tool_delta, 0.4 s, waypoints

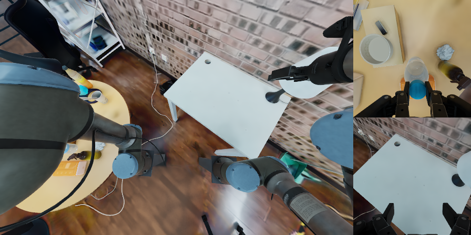R 372 334 259, 3 87 48, 100 0 -7, 87. L -760 508 29, 0 100 0, 100 0 -8, 30. Camera 761, -4 95 32, 100 5 0

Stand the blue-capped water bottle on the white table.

R447575468507501488500 L587601443500500500488
